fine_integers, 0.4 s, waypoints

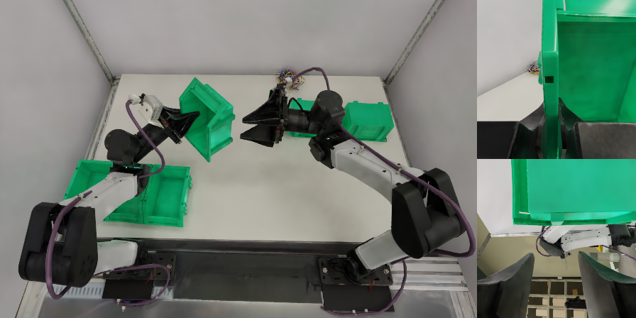R 273 8 321, 7 100 7, -9 7 -99, 55. L 349 148 277, 64 -74 24, -76 -65 2, 7. Camera -115 16 851, 49 2 -87, 2 -100 -1
27315,791,32094,-14987,1232,136,5469,34876,14840,27701,14748,-6553,18561,741

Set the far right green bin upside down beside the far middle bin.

28784,4537,31922,-14939,1434,-80,5596,34848,14829,27697,14748,-6553,18561,58
